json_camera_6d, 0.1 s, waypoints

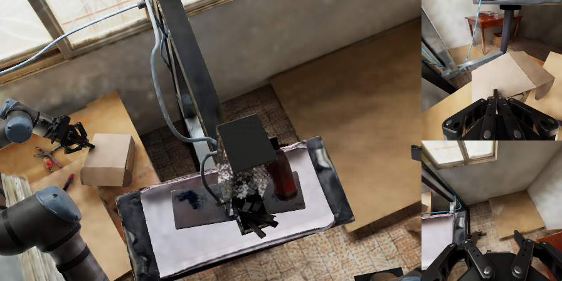R 571 13 1079, -6 -16 99, 99 -17 3, 88. L -443 20 1527, 74 40 55, -25 91 -32, 0. Camera 1587, 0 -33 -95
{"right": {"position": [0.571, 0.013, 1.079], "rotation": [-0.158, -0.974, -0.163, 0.986, -0.166, 0.034], "gripper": 0.088}, "left": {"position": [-0.443, 0.020, 1.527], "rotation": [0.628, -0.100, -0.772, -0.253, 0.912, -0.324], "gripper": 0.000}}

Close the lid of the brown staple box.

{"right": {"position": [0.571, 0.013, 1.079], "rotation": [-0.158, -0.974, -0.163, 0.986, -0.166, 0.034], "gripper": 0.088}, "left": {"position": [-0.442, 0.034, 1.540], "rotation": [0.663, -0.022, -0.749, -0.327, 0.891, -0.315], "gripper": 0.000}}
